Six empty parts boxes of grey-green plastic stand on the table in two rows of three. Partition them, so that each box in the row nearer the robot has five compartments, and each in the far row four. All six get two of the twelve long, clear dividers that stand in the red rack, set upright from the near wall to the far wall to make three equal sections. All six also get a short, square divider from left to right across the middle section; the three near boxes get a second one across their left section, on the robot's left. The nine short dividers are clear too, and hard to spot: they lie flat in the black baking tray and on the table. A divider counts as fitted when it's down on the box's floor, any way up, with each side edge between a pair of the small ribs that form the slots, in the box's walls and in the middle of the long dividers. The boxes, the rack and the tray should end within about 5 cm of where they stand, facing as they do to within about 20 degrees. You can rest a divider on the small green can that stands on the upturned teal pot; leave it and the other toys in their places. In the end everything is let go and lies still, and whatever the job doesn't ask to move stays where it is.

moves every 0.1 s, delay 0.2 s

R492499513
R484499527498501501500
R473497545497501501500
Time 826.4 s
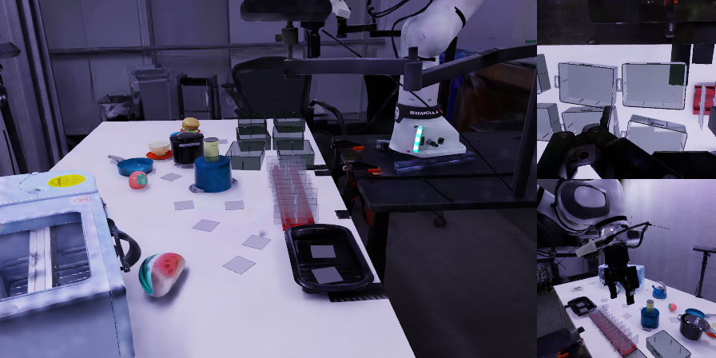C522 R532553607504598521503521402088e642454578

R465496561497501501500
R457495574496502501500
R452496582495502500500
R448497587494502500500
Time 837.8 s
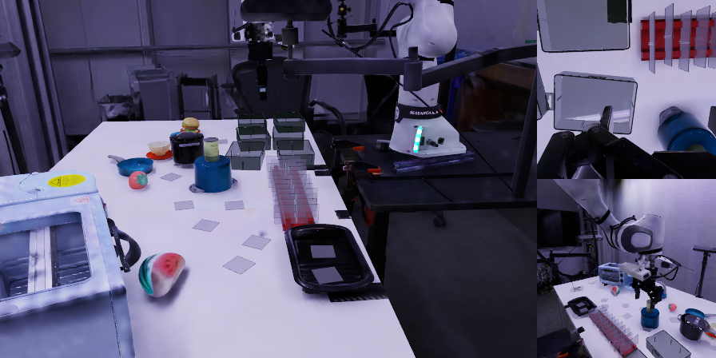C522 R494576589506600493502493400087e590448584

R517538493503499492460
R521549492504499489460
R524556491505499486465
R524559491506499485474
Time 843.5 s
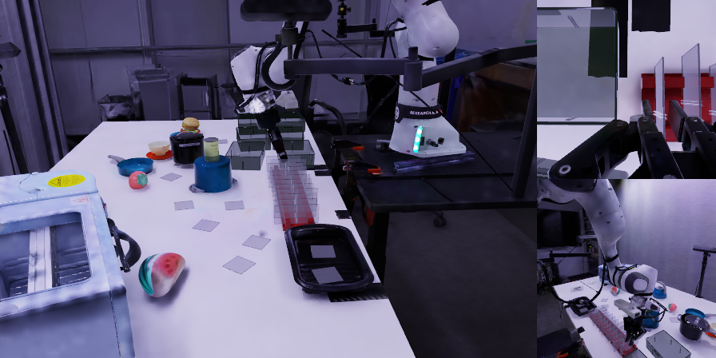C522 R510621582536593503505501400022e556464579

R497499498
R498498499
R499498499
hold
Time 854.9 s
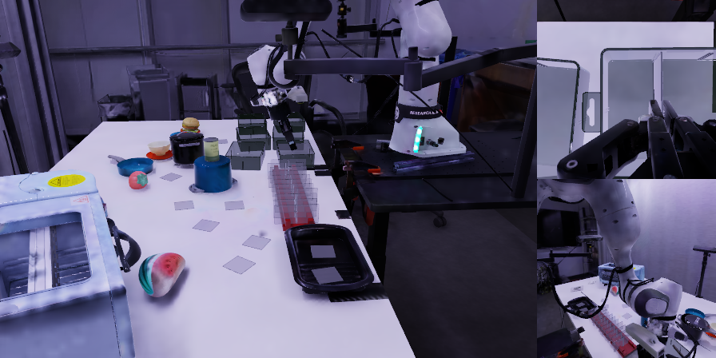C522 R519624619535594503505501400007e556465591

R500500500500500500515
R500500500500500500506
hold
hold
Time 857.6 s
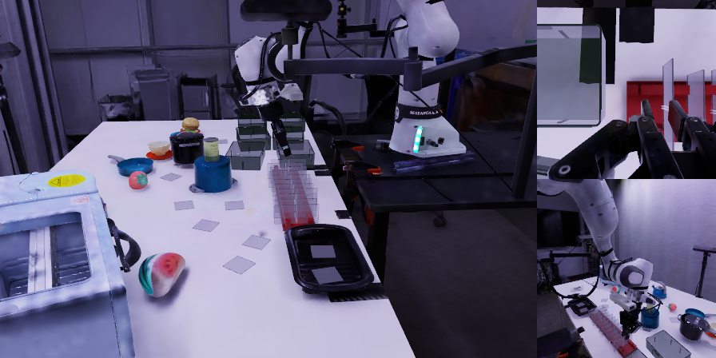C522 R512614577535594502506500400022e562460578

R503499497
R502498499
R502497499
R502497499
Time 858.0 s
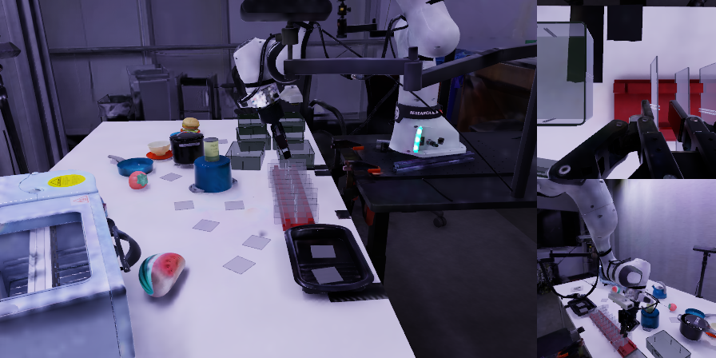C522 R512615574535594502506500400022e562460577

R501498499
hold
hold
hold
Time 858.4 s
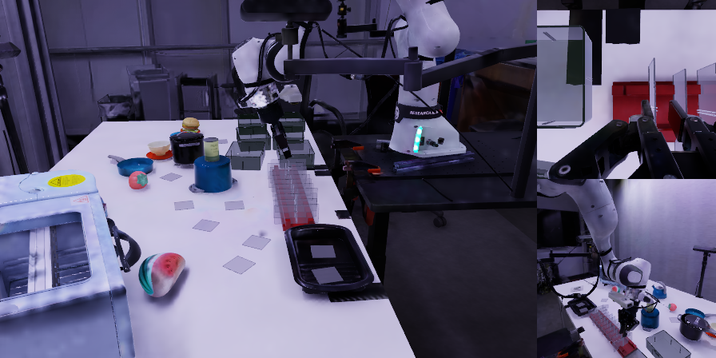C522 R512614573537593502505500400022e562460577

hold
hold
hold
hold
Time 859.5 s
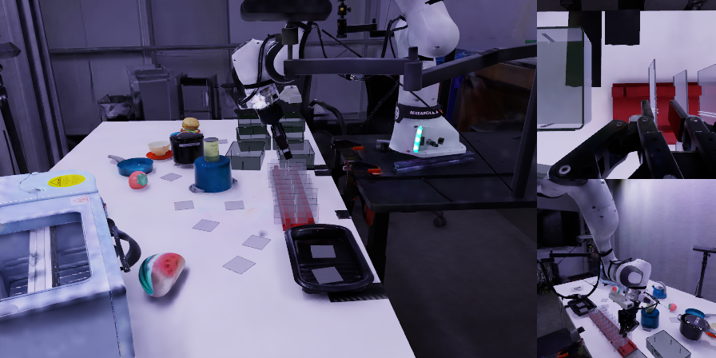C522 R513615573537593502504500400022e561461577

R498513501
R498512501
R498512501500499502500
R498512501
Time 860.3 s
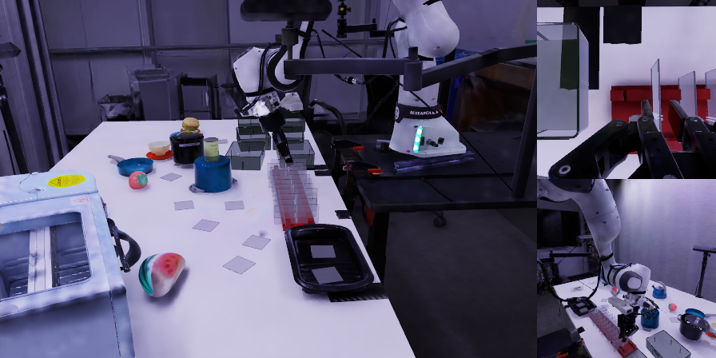C522 R514620573538593502504500400022e557463577

R496503501
R495502501
R496503501
R497502501
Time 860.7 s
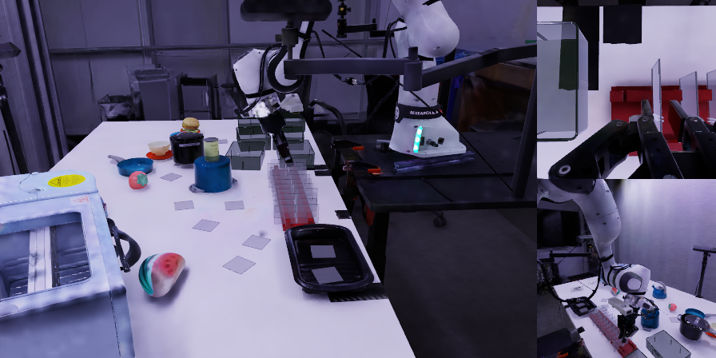C522 R514621573538593502504500400022e557464577

R499502501
hold
R501500501
R502500501
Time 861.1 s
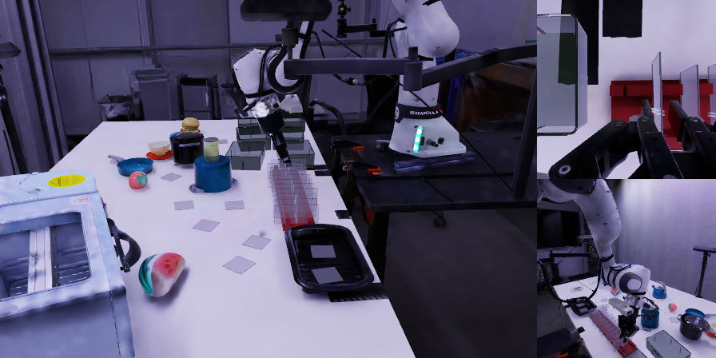C522 R513622573536593502504500400022e557464577

R502499501
R502499501
R502499501
hold
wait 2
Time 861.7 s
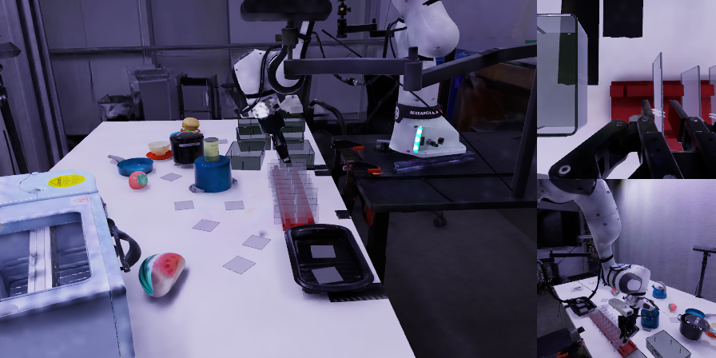C522 R513622574536593502505500400022e556464577

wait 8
R500499500500500499478
R500499500500500499478
R500499500500500499481
R500500500500500499490
R500500500500500499493
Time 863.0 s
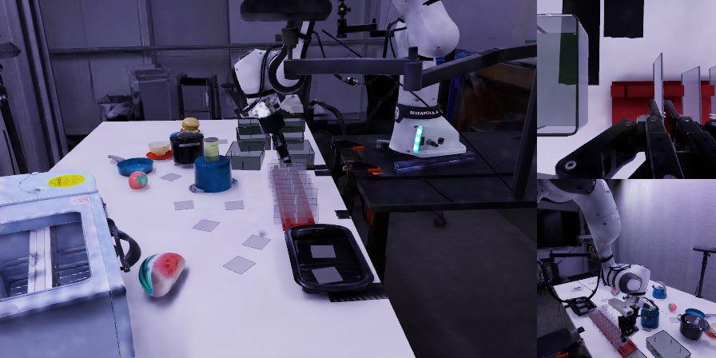C522 R513622574536593502505500400009e557464577

R500500500500500499493
R500500500500500499493
hold
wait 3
R499495500
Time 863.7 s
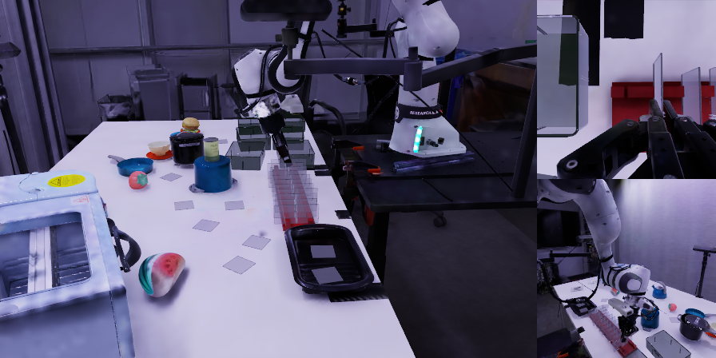C522 R513622574536593502505500400008e557464577

R499491500
R499487500
R499484500
R500479500
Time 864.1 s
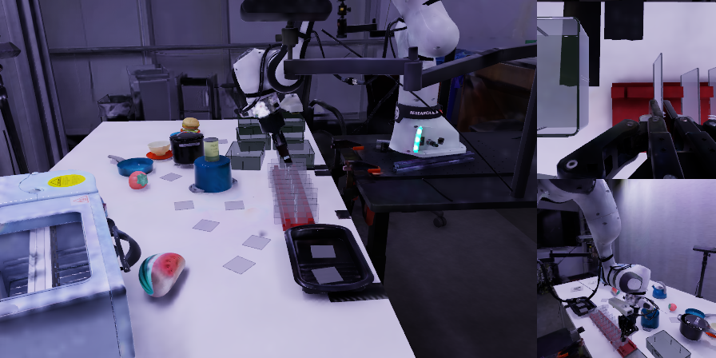C522 R513621574537593502505500400007e557464577

R500475500
R501468504500500502493
R503463508
R506468525500500505493
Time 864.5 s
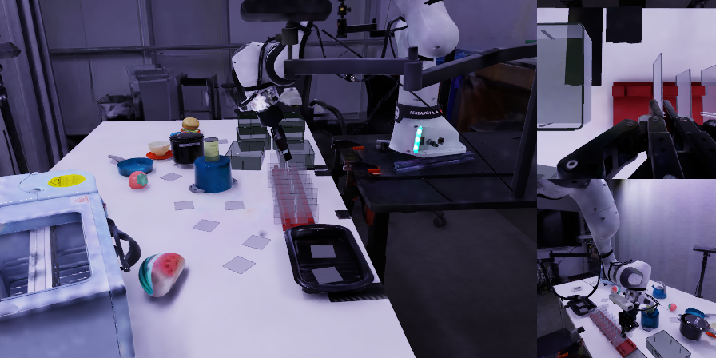C522 R512615574537593502505500400007e561461578

R510475541500500507493
R514485556500500509493
R515493563499500511493
R513499560499500512493
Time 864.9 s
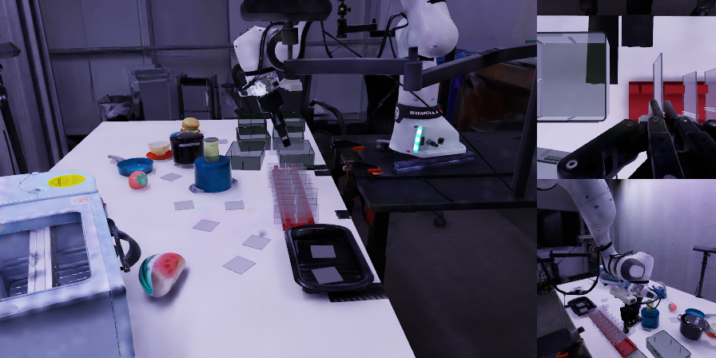C522 R512607581534594502505500400007e568456580

R512501555499500511493
R509507542500500510493
R506513533500499509493
R503519518500499507493
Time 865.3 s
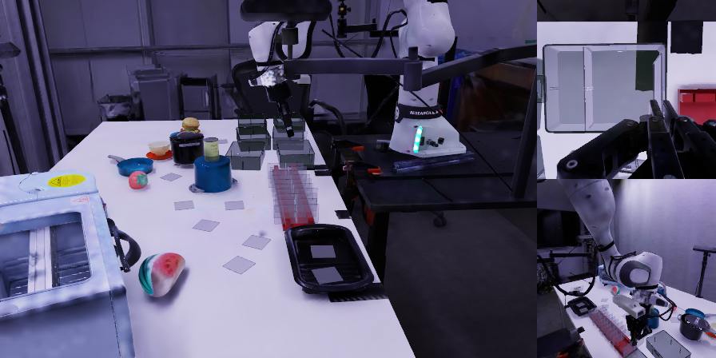C522 R516606600526596501505500400007e574453585

R501523508500499505493
R499520502500500503493
R498516501
R497511500
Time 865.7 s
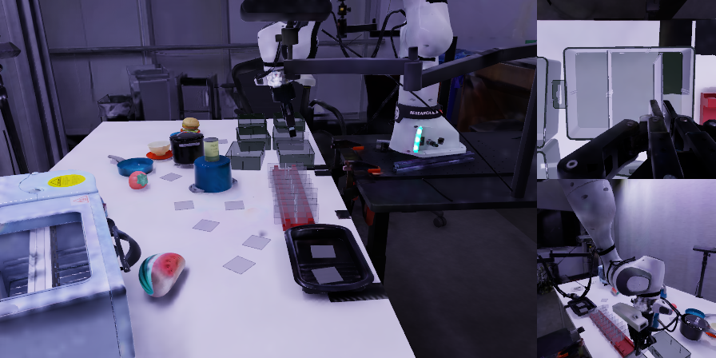C522 R518609606522598501505500400007e574453587

R495508500
R495506500
R495506500
R496506500
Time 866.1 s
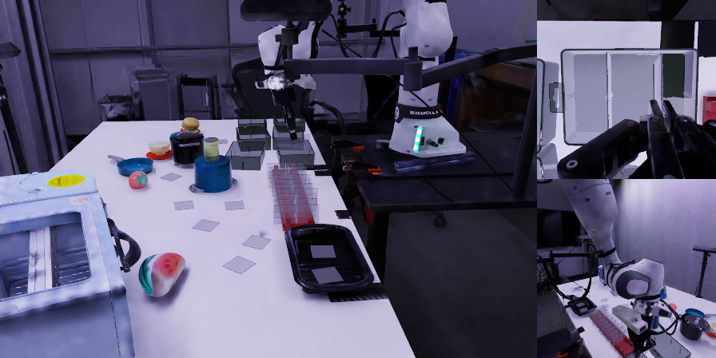C522 R518611606522598501505500400007e572454588

R498505500
R500503499
hold
hold
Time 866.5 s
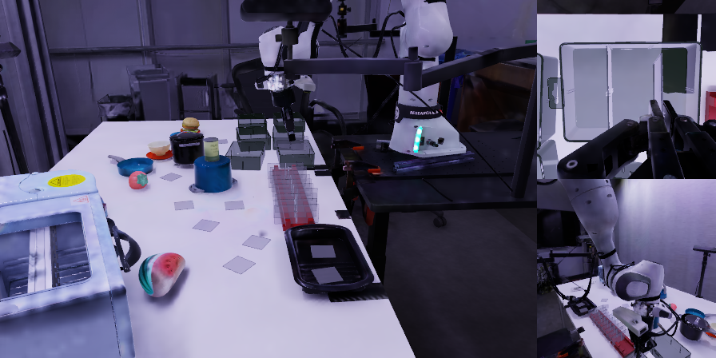C522 R517612606520598501505500400007e571455588

hold
hold
R503499499
R506500500501500500493
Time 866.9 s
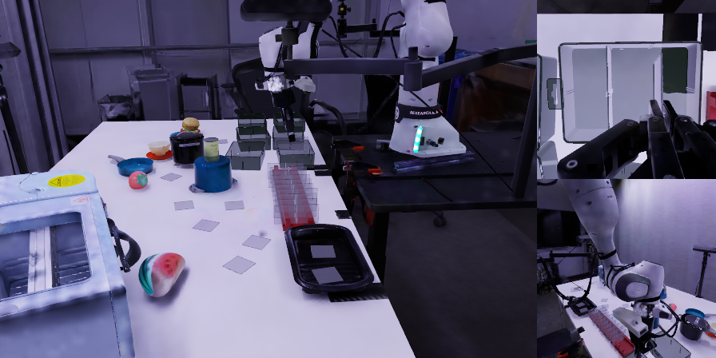C522 R517613606520598501505500400007e571455588

R507500500
R509500500
R510500501501500499493
R511499501
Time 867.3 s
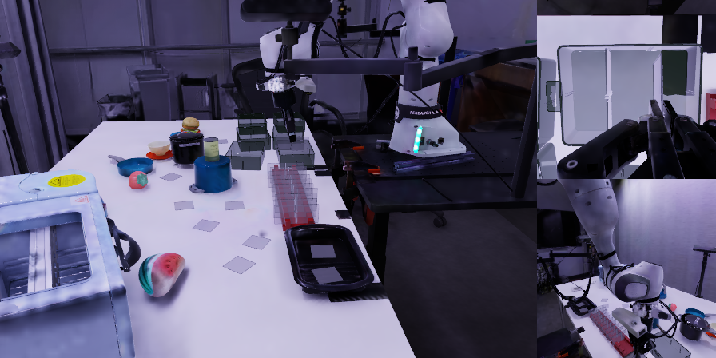C522 R518613606520598501505500400007e571455587

R508499501502500497493
R506500501502499495493
R503501501502499492493
R502502503502500489493
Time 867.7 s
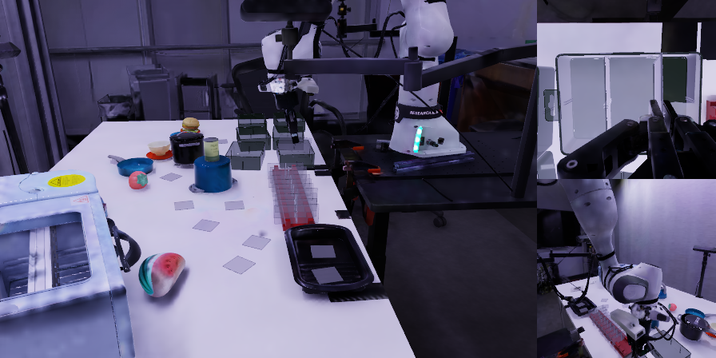C522 R520614606521598501505500400007e570455587

R499503504503500488493
R496505505503500488493
R496506505503500490493
R496507505503501492493
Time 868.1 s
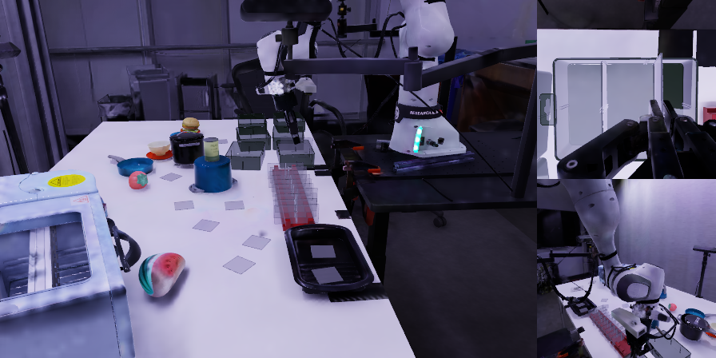C522 R521614605528596500506499400007e568456587

R498505505503501494493
R499502504503501495493
R500500503503501496493
R500498503503501496493
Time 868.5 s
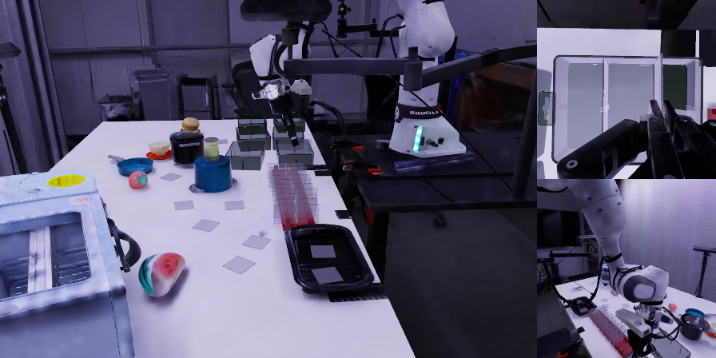C522 R520616606533595501506499400007e564459587

R500498503503501497493
R500497503503501497493
R500498502503501497493
hold
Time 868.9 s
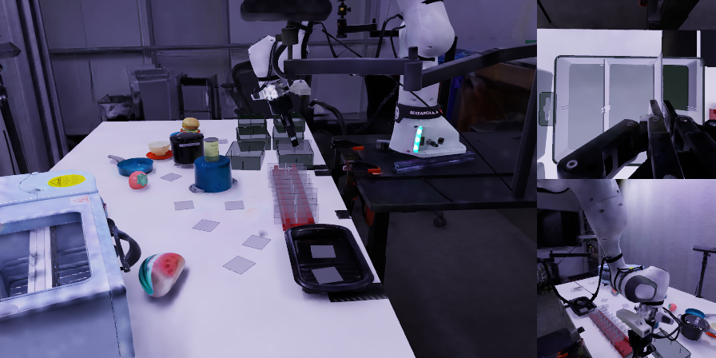C522 R520616606534594502506500400007e564459587

hold
hold
hold
hold
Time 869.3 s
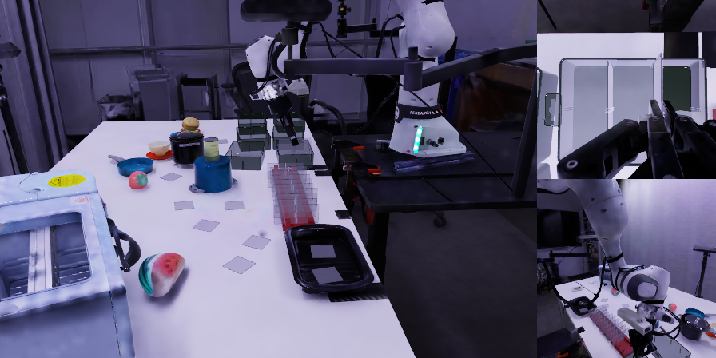C522 R520616606536593503505502400007e563459587

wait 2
R500503500
R500506500
R500509500
R499508501
R498506500
R498505500
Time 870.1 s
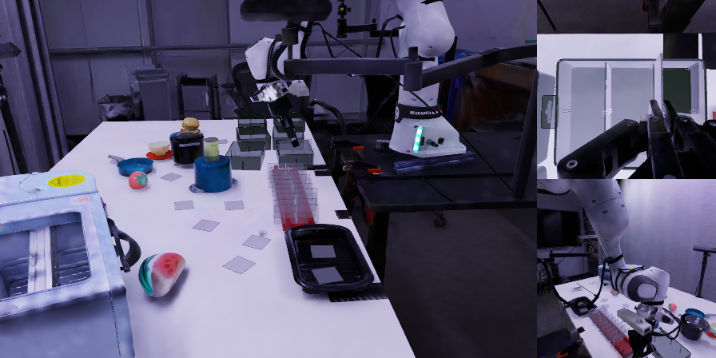C522 R520617606537593504505502400007e562460587

R498503499
R498503500
R498503500
R498503500
R498503500
R498502500
R498502500
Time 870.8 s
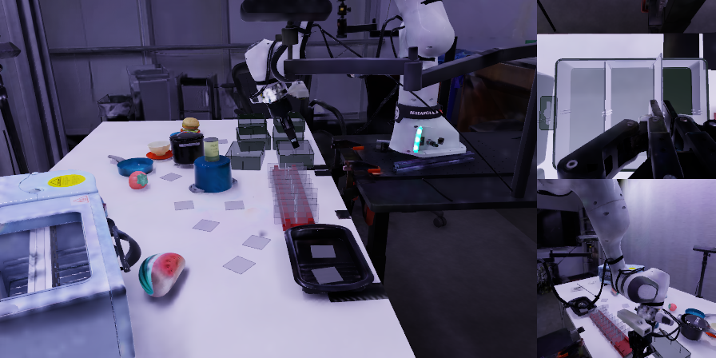C522 R520618606538593504505502400007e561461587

hold
hold
hold
hold
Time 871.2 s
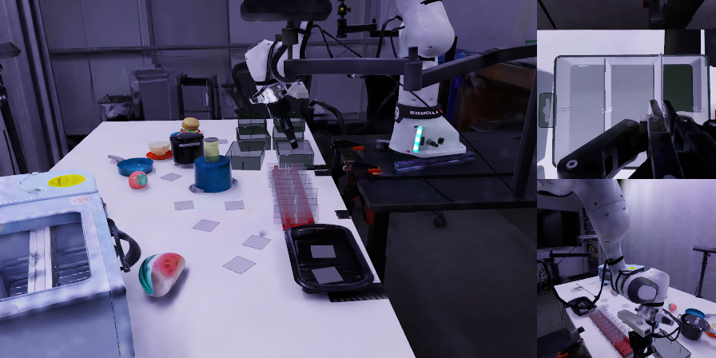C522 R520618606536593504505502400007e561461587

hold
hold
R501502499499500501493
R500505499
R499508500
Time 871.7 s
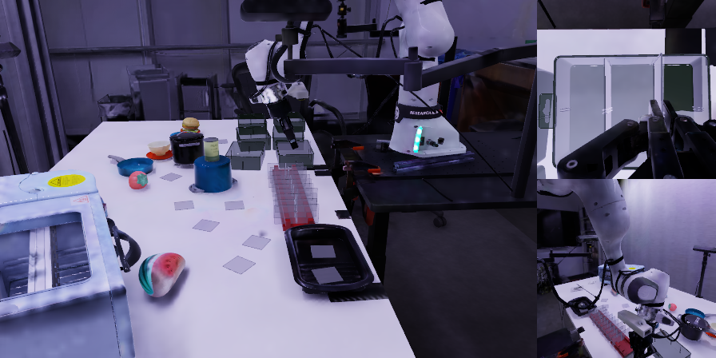C522 R520618606536593504505502400007e561461587

R498507500499500501493
R498509499
R498509499
R498510499
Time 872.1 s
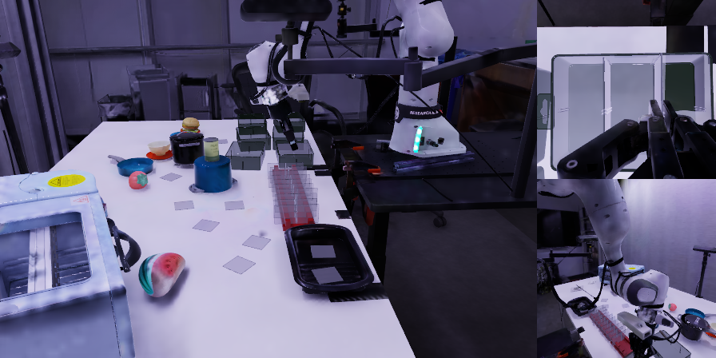C522 R519620606535594504505502400007e560461587

R498511499
R499511499
R499511499
R498508499
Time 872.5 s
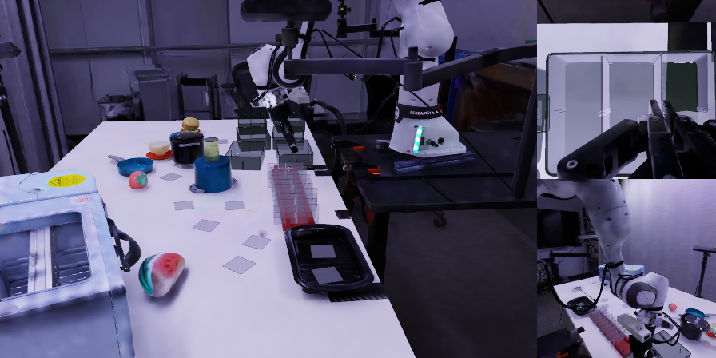C522 R520623606534594504505502400007e558463587

R497505499
R497503499
R497503499
R497503499
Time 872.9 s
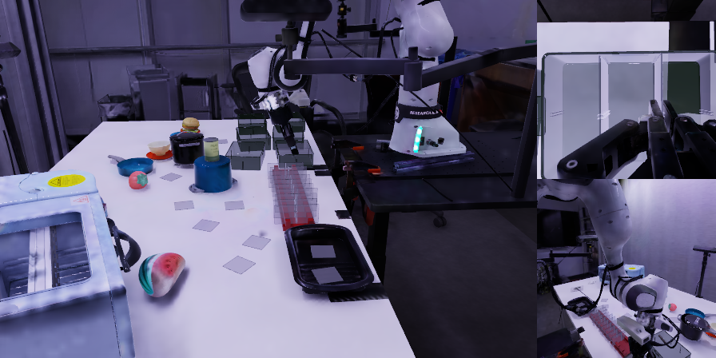C522 R520624606535594504505502400007e557464588

R497503499
R497503500
R500500500500500500493
hold
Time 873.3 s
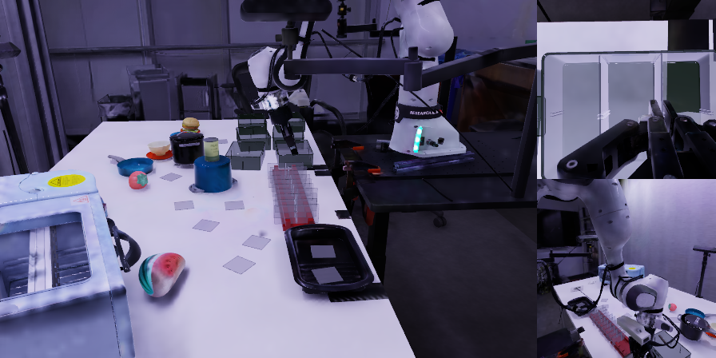C522 R520624606534594503504502400007e557464588

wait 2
R500500500500500500515
R500500500500500500515
R500500500500500500515
R500499500500500500506
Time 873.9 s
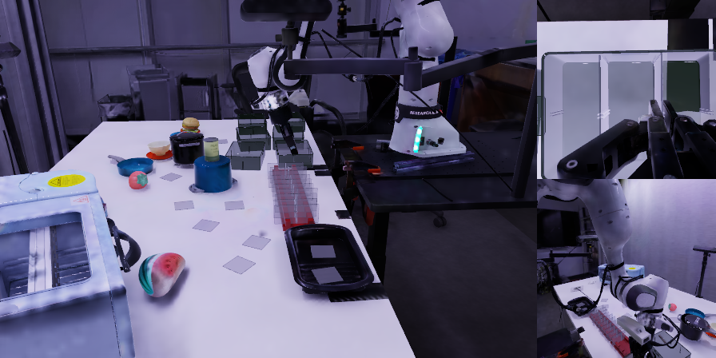C522 R520624606534594503504502400012e557464588

R499498500
R499497500
R500497500
R500498500
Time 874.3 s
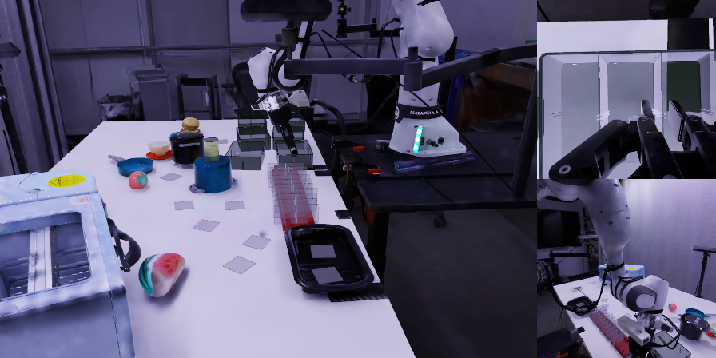C522 R520625606534594503504502400022e557464588

R501498500
R501498500
R501498500
R501492500
R501485500
R501477500
R503470500
R503465493
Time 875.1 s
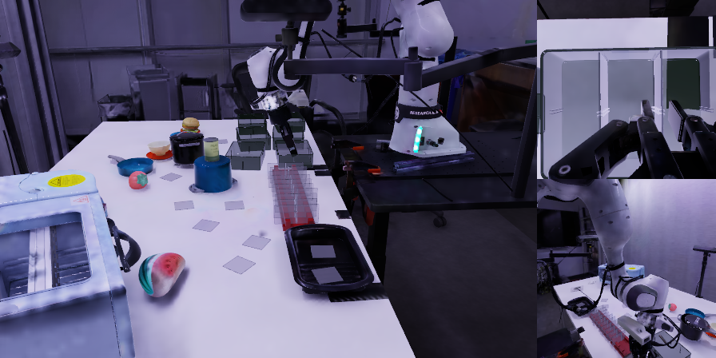C522 R519624606534594503504502400022e557463587

R503462485
R501470468
R499479453500500498500
R497488440
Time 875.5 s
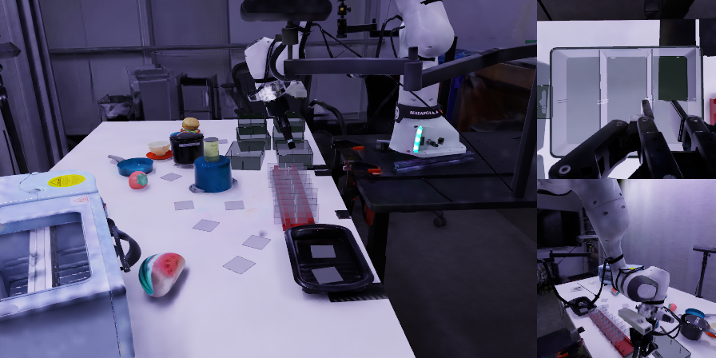C522 R517616604533594503505501400022e562460586

R496493434501501497500
R494496438501502497500
R492496443501502497500
R491497452501503497500
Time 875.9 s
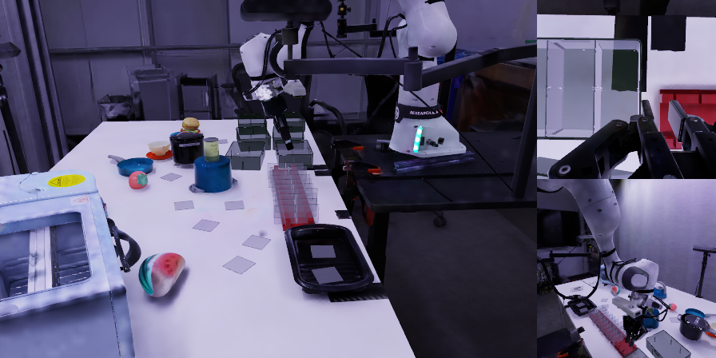C522 R514613586534594502507500400022e565458581

R491500458501503497500
R493506467501503496500
R494511474502503496500
R497511485502503497500
